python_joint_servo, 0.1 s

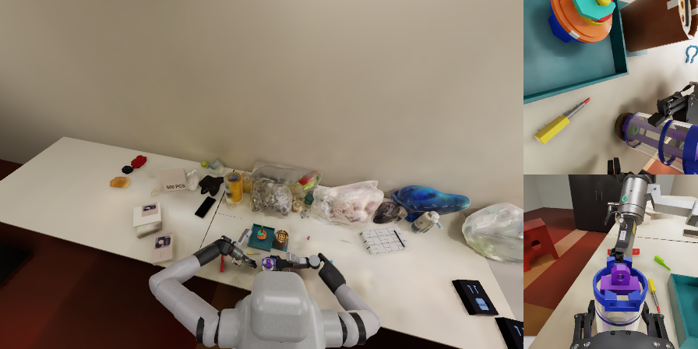R joints 7 40 -39 -91 24 -9 55, 302 9 77, 0 97 -26, 100 0 0, 62. L joints -57 55 88 -98 -115 54 4, 304 88 44, -19 -62 -76, -31 -70 64, 0. Camera -42 72 1269, 65 -1 -76, 0 -100 2
right.servo_j([0.125, 0.698, -0.672, -1.594, 0.426, -0.160, 0.963])
right.gripper.move(0.062)
left.servo_j([-0.998, 0.964, 1.533, -1.718, -2.014, 0.947, 0.064])
left.gripper.move(0.000)

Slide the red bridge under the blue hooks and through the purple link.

right.servo_j([0.128, 0.686, -0.679, -1.569, 0.417, -0.178, 0.964])
right.gripper.move(0.051)
